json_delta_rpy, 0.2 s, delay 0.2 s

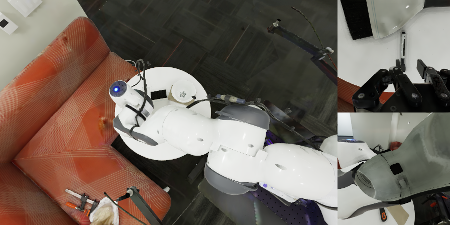R 696 190 94, -1 0 -100, -70 71 1, 39. Camera 414 239 998, 15 -18 -97, -77 -64 0

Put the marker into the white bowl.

{"arm": {"position": {"x": -1.4, "y": -0.8, "z": -18.1}}}
